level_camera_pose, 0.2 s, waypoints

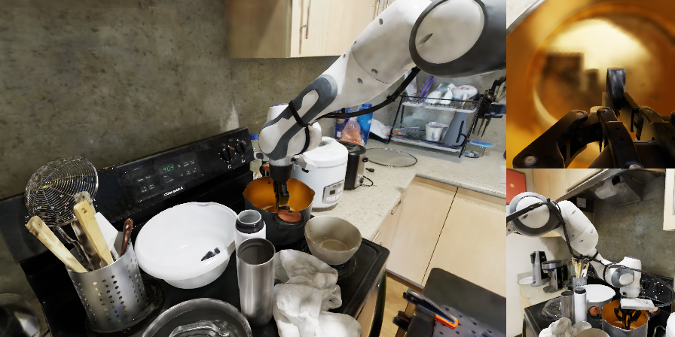R 81 481 712, 0 100 -1, 14 -1 -99, 10. Camera 542, -1 42 91, 100 2 0
R520620428500600499514499401010

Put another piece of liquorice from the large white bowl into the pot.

R520624430500600500514500401000
